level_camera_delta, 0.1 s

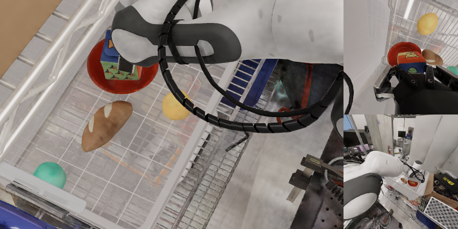R -91 991 680, -16 99 5, -16 3 -99, 70. Camera 1108, 0 88 48, 100 0 0

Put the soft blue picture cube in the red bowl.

R498511513497511502460
